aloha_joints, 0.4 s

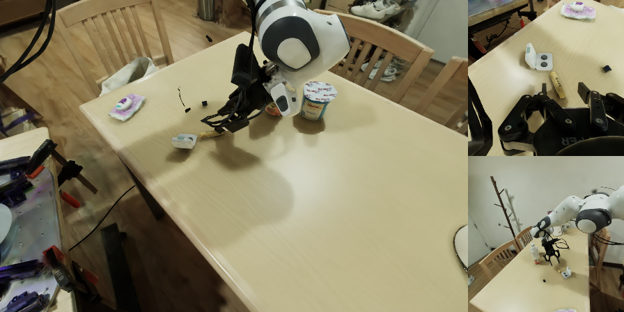R joints 7 60 -21 -68 34 81 15, 572 20 57, -59 39 -71, 56 83 -1, 60. Camera 359 -421 516, 31 54 -78, 87 -50 0
[0.115, 1.042, -0.363, -1.188, 0.588, 1.408, 0.268, 0.69]

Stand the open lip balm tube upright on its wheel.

[0.106, 1.064, -0.359, -1.151, 0.596, 1.392, 0.267, 0.68]
